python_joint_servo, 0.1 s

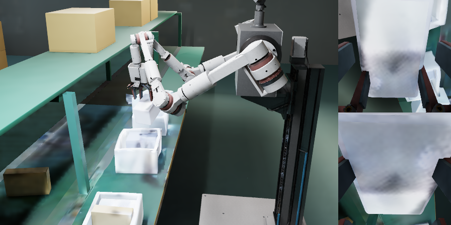R joints 158 -103 -110 -68 22 131 137, 557 -56 287, 2 6 -100, -98 21 -1, 67. L joints -144 -101 138 -84 -51 109 -147, 569 -6 315, -6 -30 -95, 98 -21 0, 78. Torso joints 601. Base. Camera 206 1670 872, 13 -93 -34, -99 -14 0
right.servo_j([2.757, -1.798, -1.913, -1.183, 0.383, 2.288, 2.387])
right.gripper.move(0.067)
left.servo_j([-2.512, -1.755, 2.413, -1.466, -0.889, 1.907, -2.565])
left.gripper.move(0.078)
torso.move(0.601)
base.move(0.000, 0.000, 0.000)

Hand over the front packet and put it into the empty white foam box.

right.gripper.move(0.027)
left.servo_j([-2.525, -1.752, 2.402, -1.471, -0.899, 1.918, -2.567])
